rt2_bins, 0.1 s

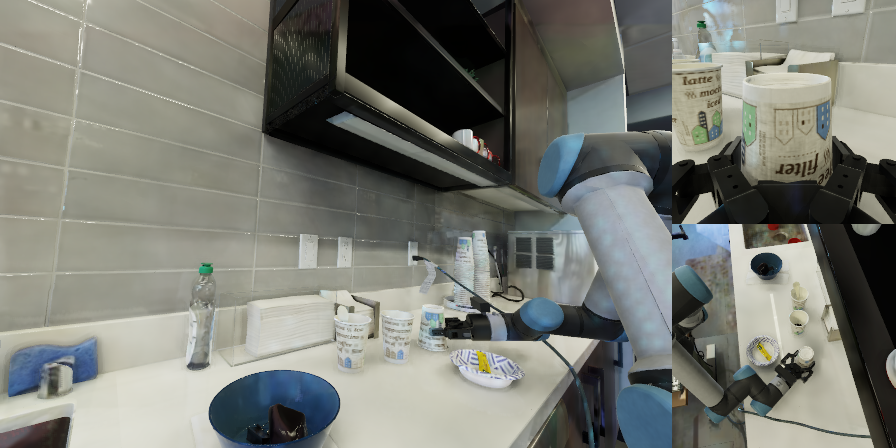R 620 -132 54, 70 70 -12, 71 -71 0, 71. Camera 104 584 288, 82 -56 8, -57 -82 5

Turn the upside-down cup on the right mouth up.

0 128 128 133 138 139 126 42
